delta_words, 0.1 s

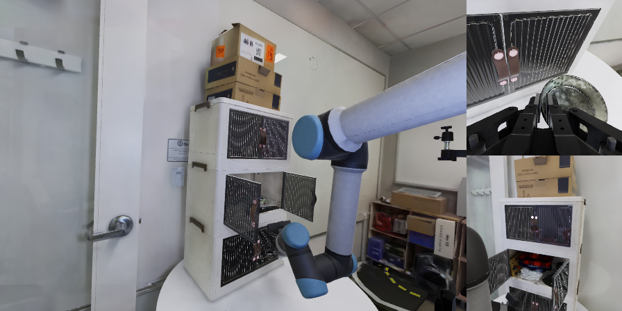R 209 428 789, 1 62 79, 98 -17 12, 7. Camera 623, 0 3 100, 100 -5 0

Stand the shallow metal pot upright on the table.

R right 43 down 98 near 48 cw 6 close 7
